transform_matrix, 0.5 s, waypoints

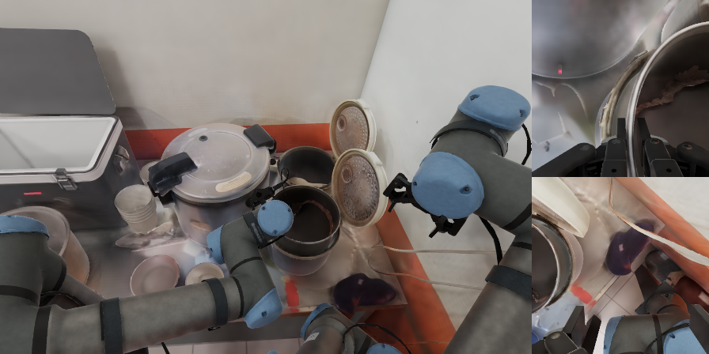R 241 -352 489, 7 -6 -100, -73 -69 -1, 88. L 401 -68 247, 50 -4 -87, 39 -88 26, 11. Camera -81 -9 999, 68 -5 -73, -5 -100 1
right matrix: 0.684 -0.727 0.067 0.241 -0.725 -0.687 -0.056 -0.352 0.087 -0.011 -0.996 0.489; gripper: 0.088
left matrix: 0.778 0.386 0.496 0.401 0.465 -0.884 -0.043 -0.068 0.422 0.264 -0.867 0.247; gripper: 0.011

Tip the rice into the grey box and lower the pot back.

right gripper: 0.087
left matrix: 0.786 0.380 0.487 0.401 0.450 -0.892 -0.030 -0.070 0.423 0.243 -0.873 0.233; gripper: 0.000
